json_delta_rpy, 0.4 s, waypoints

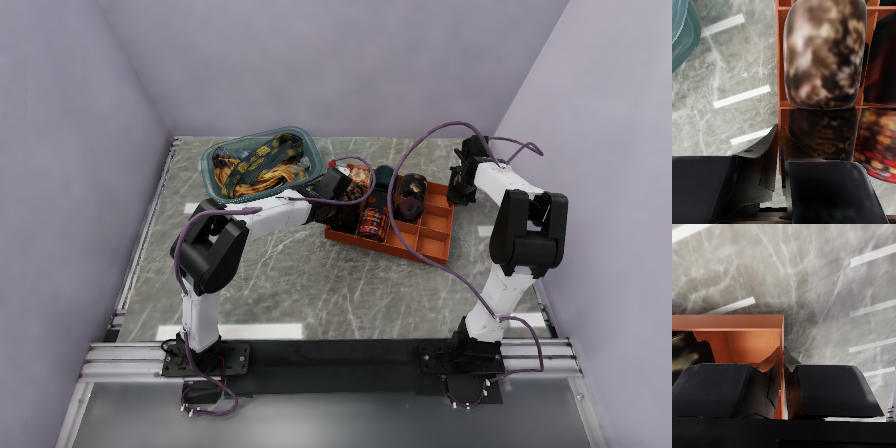R 434 -358 59, 42 -13 -90, -28 -96 1, 2. L 376 12 62, 56 -16 -81, -28 -96 0, 2. Camera -119 10 858, 51 -2 -86, -1 -100 2

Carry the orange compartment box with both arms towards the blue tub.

{"right": {"position": {"x": -99.4, "y": 124.7, "z": 21.2}, "rotation": {"roll": -0.5, "pitch": -2.6, "yaw": 3.7}, "grip": 0.00}, "left": {"position": {"x": -125.5, "y": 121.3, "z": 22.5}, "rotation": {"roll": -0.4, "pitch": -2.6, "yaw": 4.4}, "grip": 0.00}}
